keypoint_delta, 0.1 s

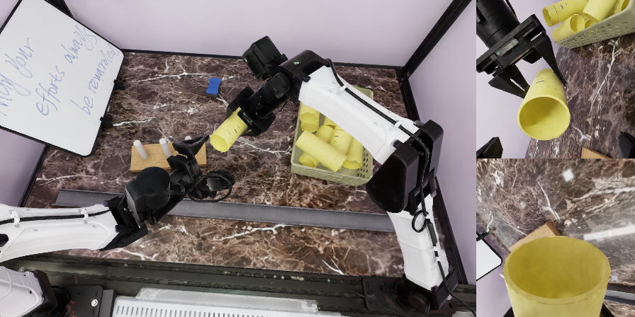R 6 584 394, -53 85 4, 70 46 -54, 52. L -51 570 298, 60 22 77, 29 83 -47, 92. Camera 724, 2 89 46, 100 -2 0

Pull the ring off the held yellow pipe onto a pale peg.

R501497500529519479471481524 L509496520506491501502491497
